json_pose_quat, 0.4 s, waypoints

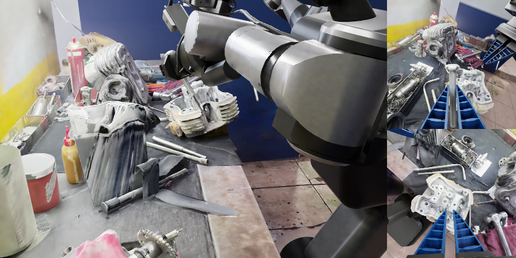R 281 -278 199, 32 31 -90, 69 -72 0, 11. L 352 -110 207, 25 -89 -38, -89 -37 27, 12. Camera 401 735 432, -9 -91 -40, -100 10 0
{"right": {"position": [0.281, -0.278, 0.199], "rotation": [0.086, -0.904, -0.363, -0.209], "gripper": 0.011}, "left": {"position": [0.352, -0.110, 0.207], "rotation": [0.399, 0.730, -0.397, 0.388], "gripper": 0.012}}

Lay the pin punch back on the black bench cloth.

{"right": {"gripper": 0.010}, "left": {"position": [0.306, -0.091, 0.114], "rotation": [0.238, 0.829, -0.436, 0.257], "gripper": 0.000}}
